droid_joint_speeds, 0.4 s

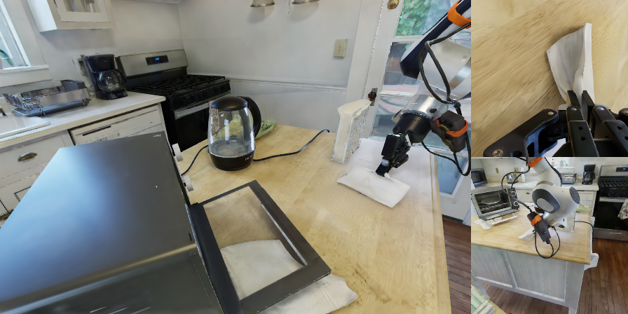R joints -39 27 4 -120 41 114 -54, 470 -153 40, 8 71 -70, 13 69 71, 9. Camera 299 476 383, 70 -54 -46, -63 -77 -5

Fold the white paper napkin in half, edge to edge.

[-0.01, 0.08, -0.03, 0.07, -0.02, -0.01, -0.02, 1.00]
